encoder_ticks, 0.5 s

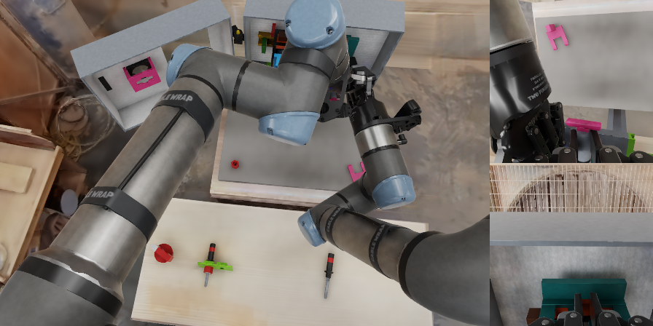R joints -56 -137 -107 65 69 88, 733 -111 1120, 97 22 1, 2 -1 -100, 11. L joints -107 -116 -81 -55 79 165, 652 -68 1131, 24 -28 -93, 10 96 -27, 15. Camera 247 80 1769, 35 5 -94, 5 -100 -3
1413,493,827,2787,2829,3053,11,826,729,1132,1428,2943,3920,15

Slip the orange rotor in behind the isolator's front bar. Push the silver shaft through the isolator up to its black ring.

1413,493,827,2787,2829,3053,0,825,721,1140,1427,2945,3920,0
